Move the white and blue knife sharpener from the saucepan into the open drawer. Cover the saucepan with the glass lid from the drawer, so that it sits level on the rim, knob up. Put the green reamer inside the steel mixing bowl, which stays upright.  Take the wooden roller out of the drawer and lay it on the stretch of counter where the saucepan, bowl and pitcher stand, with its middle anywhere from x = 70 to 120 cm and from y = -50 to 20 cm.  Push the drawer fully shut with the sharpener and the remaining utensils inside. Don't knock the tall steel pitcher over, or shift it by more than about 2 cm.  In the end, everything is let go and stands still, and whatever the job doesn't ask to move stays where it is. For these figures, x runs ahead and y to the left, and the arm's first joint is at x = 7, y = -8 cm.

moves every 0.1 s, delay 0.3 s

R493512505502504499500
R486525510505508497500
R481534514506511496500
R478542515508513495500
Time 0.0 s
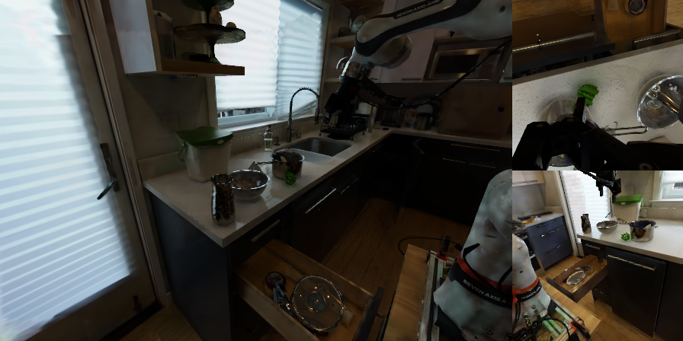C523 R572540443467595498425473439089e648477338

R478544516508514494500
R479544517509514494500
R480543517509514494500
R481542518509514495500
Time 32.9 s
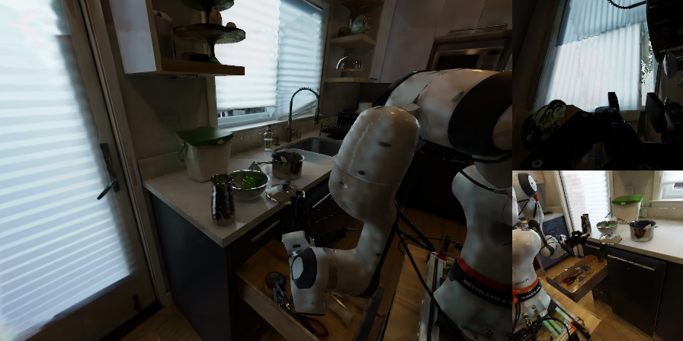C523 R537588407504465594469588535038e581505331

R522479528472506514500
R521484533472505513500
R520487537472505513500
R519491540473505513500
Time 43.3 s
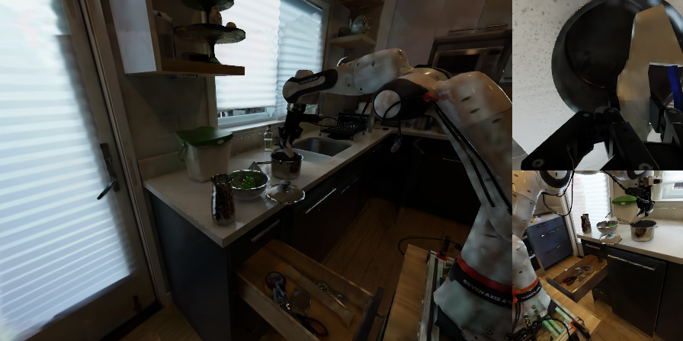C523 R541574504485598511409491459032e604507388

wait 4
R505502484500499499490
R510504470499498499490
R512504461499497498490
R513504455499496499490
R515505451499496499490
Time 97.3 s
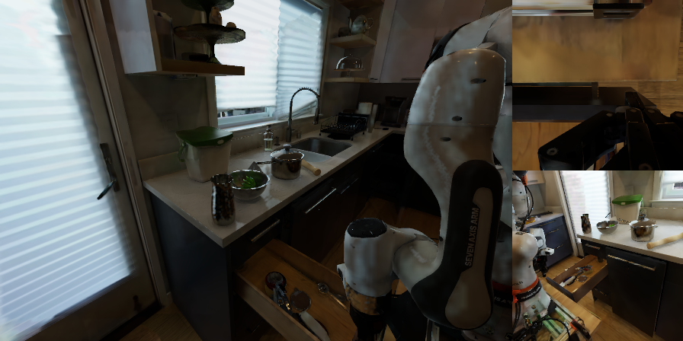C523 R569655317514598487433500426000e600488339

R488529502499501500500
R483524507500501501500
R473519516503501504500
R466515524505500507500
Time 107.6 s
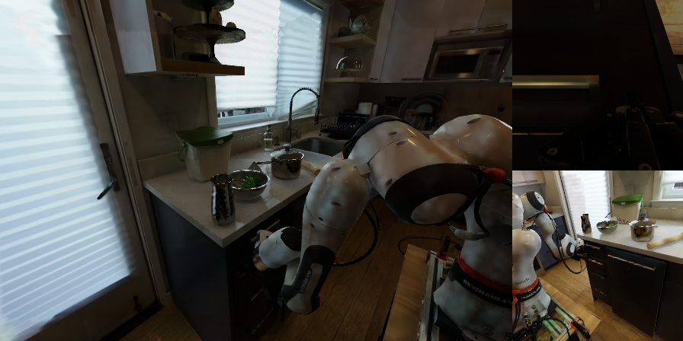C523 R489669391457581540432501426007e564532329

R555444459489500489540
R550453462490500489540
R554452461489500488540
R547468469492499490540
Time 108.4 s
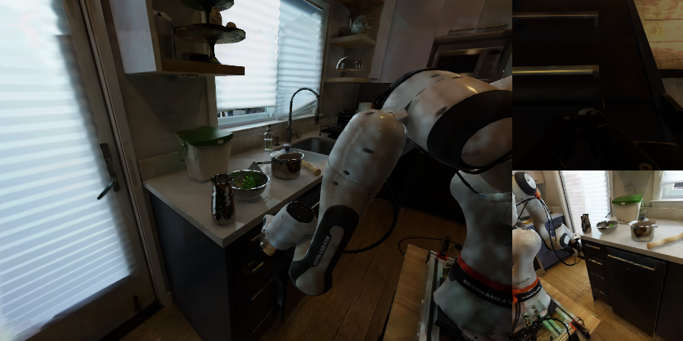C523 R499651382465588532431499427073e575511330

R521500487499499496500
R518498488499500497500
R514497491
R509497496
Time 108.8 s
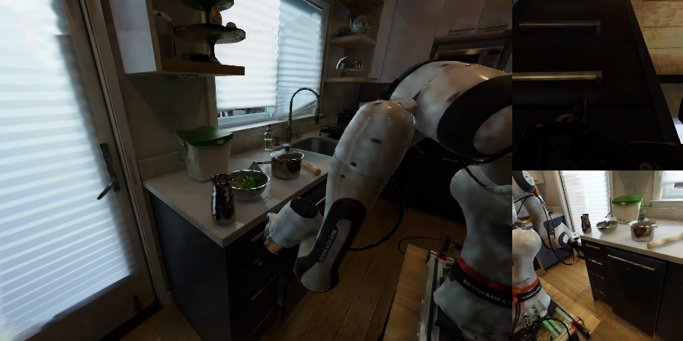C523 R502651381466589531432499427089e578508329

R505498500
R501500503
R499501503
R497502502
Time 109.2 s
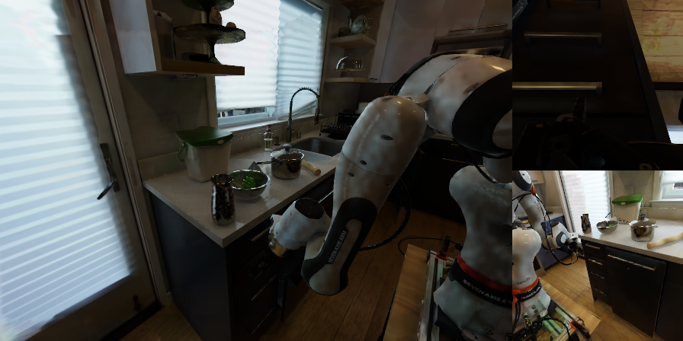C523 R506650378468590530433501426089e579506328

R497502501
R497502501
R497502501
R497502501
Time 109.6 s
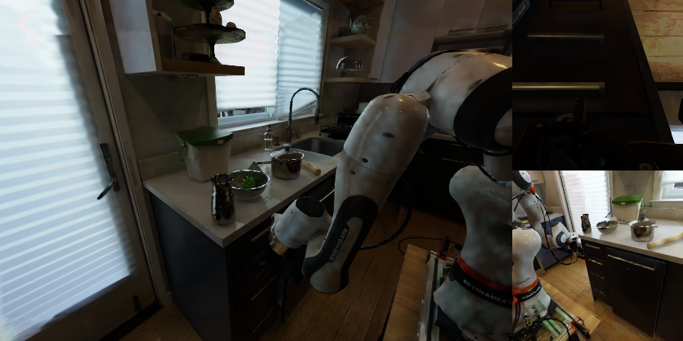C523 R506650379468590530432501427089e580505328

R497502500
R497502500
R497502500
R497503500
R498503500
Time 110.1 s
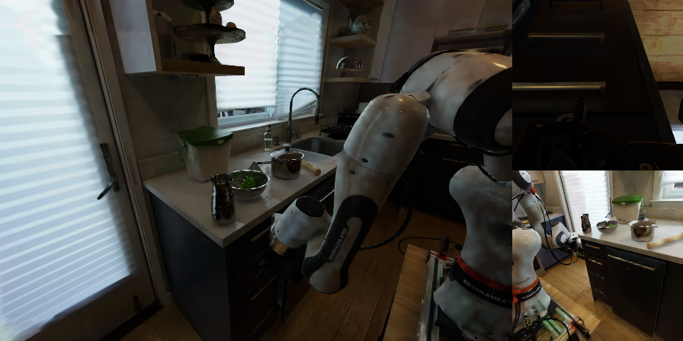C523 R506649379468590530432500427089e580505328

R499503500
R499503499
hold
hold
hold
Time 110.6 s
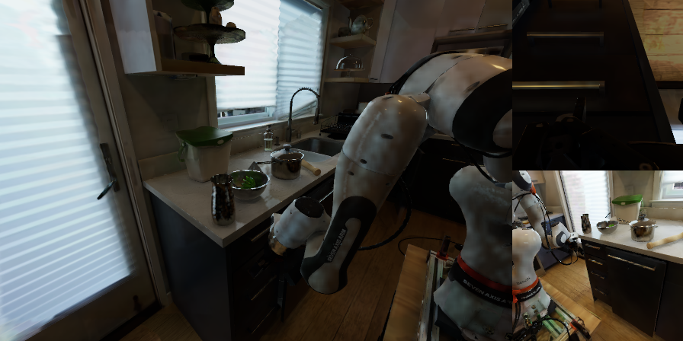C523 R506650379468590530432501427089e579506328

hold
hold
hold
hold
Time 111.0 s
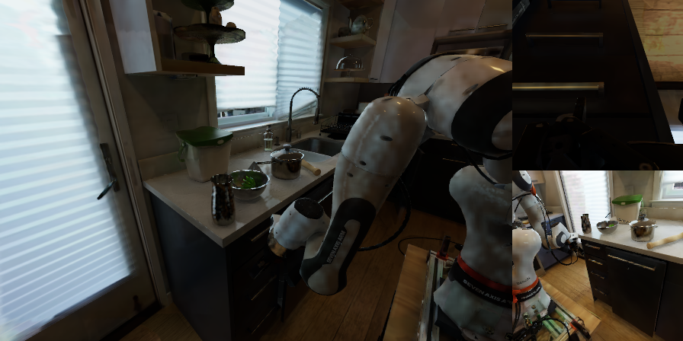C523 R506651379468590530432501427089e579506328

done
